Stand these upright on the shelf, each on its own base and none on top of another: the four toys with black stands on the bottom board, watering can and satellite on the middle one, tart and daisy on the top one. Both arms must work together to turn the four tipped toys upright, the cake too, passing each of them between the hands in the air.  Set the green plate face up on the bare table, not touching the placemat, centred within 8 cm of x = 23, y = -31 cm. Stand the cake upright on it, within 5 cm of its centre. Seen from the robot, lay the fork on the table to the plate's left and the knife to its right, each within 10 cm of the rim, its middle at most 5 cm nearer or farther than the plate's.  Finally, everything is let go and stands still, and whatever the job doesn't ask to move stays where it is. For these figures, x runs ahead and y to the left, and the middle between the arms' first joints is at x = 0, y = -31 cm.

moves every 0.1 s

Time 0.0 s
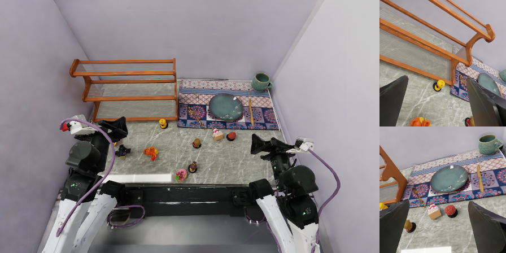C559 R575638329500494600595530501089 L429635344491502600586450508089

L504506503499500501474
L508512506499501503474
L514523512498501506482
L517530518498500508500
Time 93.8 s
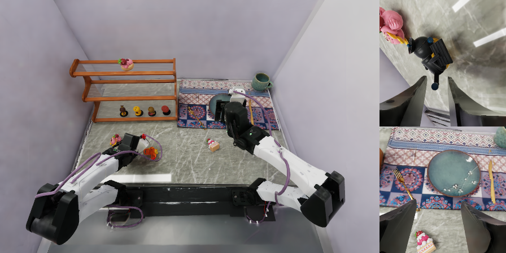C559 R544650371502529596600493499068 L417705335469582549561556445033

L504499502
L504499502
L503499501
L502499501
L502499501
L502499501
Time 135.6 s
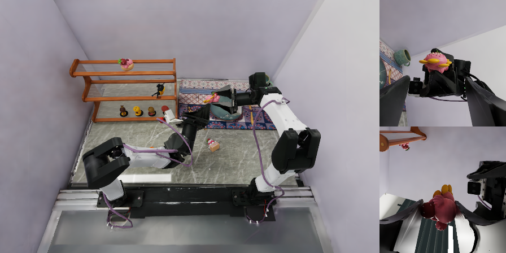C559 R528640374408536514498531405048 L516636362521475595523407470083

hold
hold
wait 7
L505500505
L508500510
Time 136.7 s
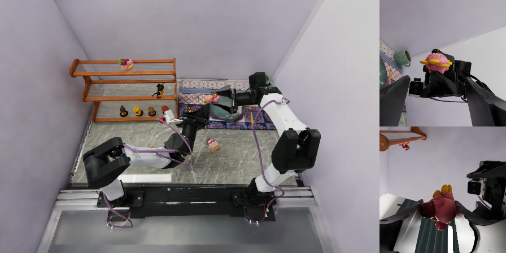C559 R528640374408536514498531405048 L516636363520475595523407471083

L513499518501500500500
L515499522
L513499524502500501500
L507500519
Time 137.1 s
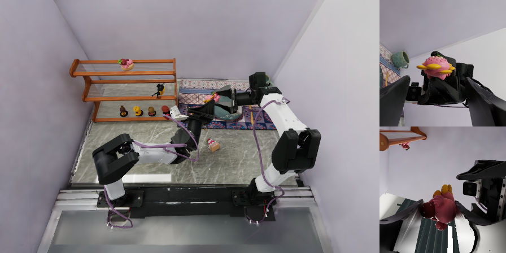C559 R528640374408536514498531405048 L520636367520474595522407470083

L506498515
L506497512
L506496513
L505498513
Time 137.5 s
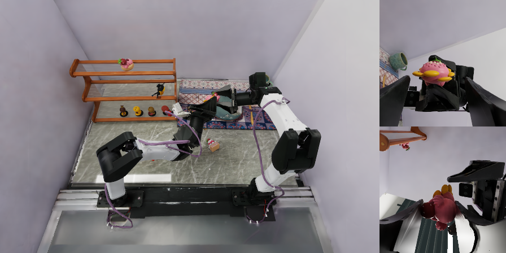C559 R528640374408536514498531405048 L523635371520473594522407469083

L504500513
L504500512
L504499512
L503499510
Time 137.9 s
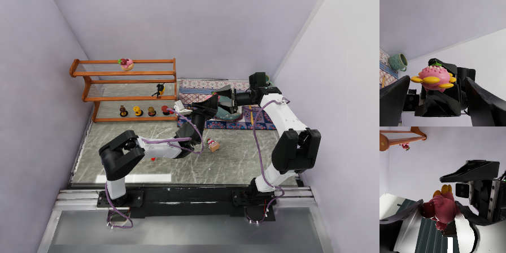C559 R528640374408536514498531405048 L524635374520473594522407469083

L502500508
L500501506
L500501505
L499500505
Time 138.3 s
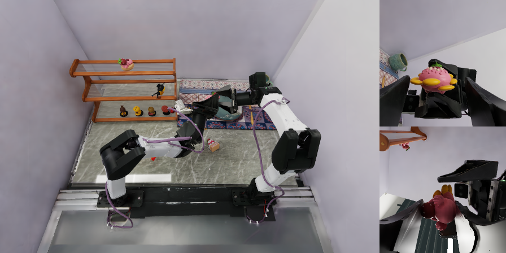C559 R528640374408536514498531405048 L525635374520474594522407469083

L499499505
L499499504
L499500503
L500500501
